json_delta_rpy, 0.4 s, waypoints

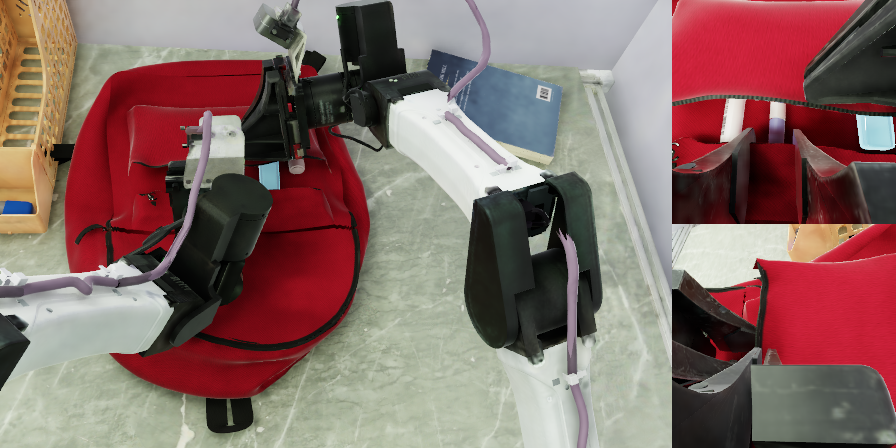R 470 23 135, -16 98 -14, 91 9 -40, 4. L 447 50 76, 94 10 -32, 9 -100 -3, 27. Camera 5 -4 760, 50 -12 -86, -5 -99 12

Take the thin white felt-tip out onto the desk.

{"right": {"position": {"x": 0.1, "y": -0.1, "z": -0.1}, "rotation": {"roll": 0.0, "pitch": 0.1, "yaw": 0.0}, "grip": 0.00}, "left": {"position": {"x": 8.9, "y": -3.2, "z": -9.8}, "rotation": {"roll": -0.5, "pitch": 0.4, "yaw": -1.5}, "grip": 0.34}}
